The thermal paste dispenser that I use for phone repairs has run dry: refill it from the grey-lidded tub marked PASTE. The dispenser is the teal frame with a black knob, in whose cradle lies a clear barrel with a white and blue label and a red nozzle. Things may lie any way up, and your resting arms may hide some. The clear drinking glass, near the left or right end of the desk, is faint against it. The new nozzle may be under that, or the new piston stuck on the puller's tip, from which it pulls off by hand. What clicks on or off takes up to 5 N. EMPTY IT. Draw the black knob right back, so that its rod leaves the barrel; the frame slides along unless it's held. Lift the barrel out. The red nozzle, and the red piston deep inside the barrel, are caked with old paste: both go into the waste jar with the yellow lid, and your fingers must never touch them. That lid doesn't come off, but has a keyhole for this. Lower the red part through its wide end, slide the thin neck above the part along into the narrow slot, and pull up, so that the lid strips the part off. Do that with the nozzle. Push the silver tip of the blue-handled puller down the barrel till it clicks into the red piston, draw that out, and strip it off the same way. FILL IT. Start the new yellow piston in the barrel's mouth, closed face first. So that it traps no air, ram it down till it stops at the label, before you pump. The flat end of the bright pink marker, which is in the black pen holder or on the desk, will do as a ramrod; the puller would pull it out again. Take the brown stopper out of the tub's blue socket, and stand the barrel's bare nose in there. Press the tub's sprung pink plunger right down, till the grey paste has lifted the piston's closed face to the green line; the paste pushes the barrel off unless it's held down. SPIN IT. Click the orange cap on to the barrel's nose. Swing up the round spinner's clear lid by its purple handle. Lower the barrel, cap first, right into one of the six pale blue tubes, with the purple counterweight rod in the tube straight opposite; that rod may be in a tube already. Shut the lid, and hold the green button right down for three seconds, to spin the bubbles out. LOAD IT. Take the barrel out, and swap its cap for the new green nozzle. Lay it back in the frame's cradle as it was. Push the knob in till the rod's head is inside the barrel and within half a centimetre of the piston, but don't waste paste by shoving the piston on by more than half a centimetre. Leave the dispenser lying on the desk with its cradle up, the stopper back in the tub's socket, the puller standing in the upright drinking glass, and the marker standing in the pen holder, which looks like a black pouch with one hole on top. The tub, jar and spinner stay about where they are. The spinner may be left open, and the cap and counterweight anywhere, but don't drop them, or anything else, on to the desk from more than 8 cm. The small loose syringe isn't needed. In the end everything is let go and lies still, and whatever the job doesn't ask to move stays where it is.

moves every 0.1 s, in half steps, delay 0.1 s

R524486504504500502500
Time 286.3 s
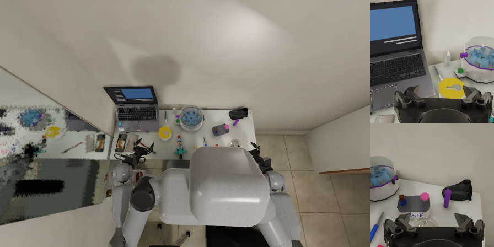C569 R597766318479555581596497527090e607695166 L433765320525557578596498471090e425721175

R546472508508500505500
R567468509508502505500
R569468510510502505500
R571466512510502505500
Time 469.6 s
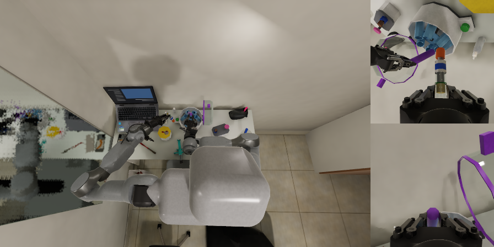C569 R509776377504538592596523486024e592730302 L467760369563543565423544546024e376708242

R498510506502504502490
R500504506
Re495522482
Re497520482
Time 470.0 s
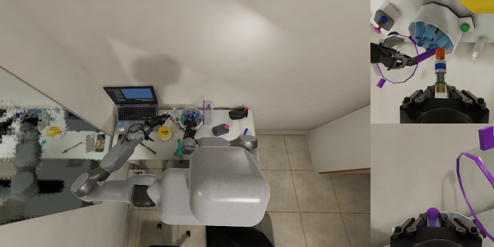C569 R509778378506537593596524484024e590733300 L467760369563543565423544546024e376708242

hold
hold
R500496502
R500496502
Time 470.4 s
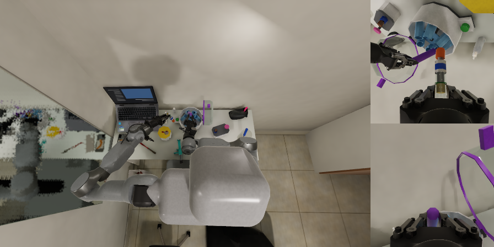C569 R508777378506537593596524484024e590736298 L467760369563543565423544546024e376708242

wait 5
R502502504
R501504508
R499506510502500502490e502520478
R499508510e502526470
R500518498
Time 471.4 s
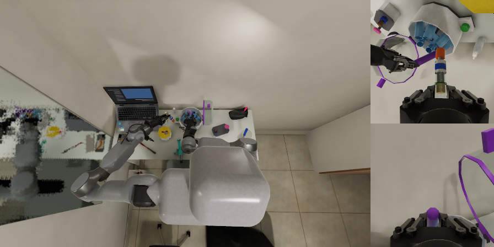C569 R508777381506535593596525485024e590737296 L467760369563543565423544546024e376708242

R498514496
R496508496
R496506496e498526470
R496506498496498502490e501528466
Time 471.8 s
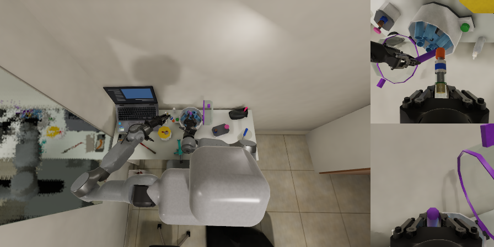C569 R508779381506536593596525484024e589739294 L467760369563543565423544546024e376708242

R500512496492498503490
R502504502492498503490
R504502506492498501490
R503502508490496501490e505508486
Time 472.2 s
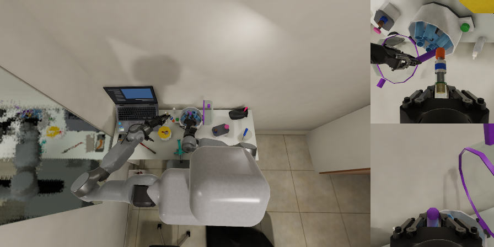C569 R508780381504540591595526484024e590742290 L467760369563543565423544546024e376708242

R503500510490496503490e505510484
R503502508490498505490
R501502510490498503490
R501500510492498501490
